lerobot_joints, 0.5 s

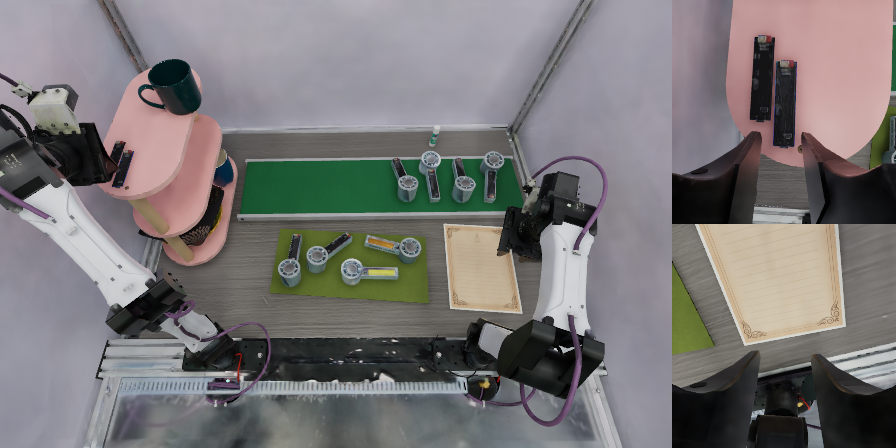R joints -22 67 66 -69 -2 -4, 197 -377 184, 32 -10 -94, -30 -96 0, 43. L joints 45 92 135 -86 32 27, 273 469 424, 81 6 -59, 6 -100 -1, 33. Camera -166 16 966, 49 2 -87, 0 -100 -2
{"right_j1.pos": -21.6, "right_j2.pos": 66.8, "right_j3.pos": 65.5, "right_j4.pos": -69.3, "right_j5.pos": -1.7, "right_j6.pos": -3.7, "right_grip.pos": 49, "left_j1.pos": 44.5, "left_j2.pos": 91.6, "left_j3.pos": 134.8, "left_j4.pos": -86.5, "left_j5.pos": 31.8, "left_j6.pos": 27.1, "left_grip.pos": 38}

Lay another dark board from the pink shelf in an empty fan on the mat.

{"right_j1.pos": -21.6, "right_j2.pos": 66.8, "right_j3.pos": 65.5, "right_j4.pos": -69.3, "right_j5.pos": -1.7, "right_j6.pos": -3.7, "right_grip.pos": 50, "left_j1.pos": 44.8, "left_j2.pos": 86.0, "left_j3.pos": 119.0, "left_j4.pos": -77.3, "left_j5.pos": 34.1, "left_j6.pos": 28.5, "left_grip.pos": 38}
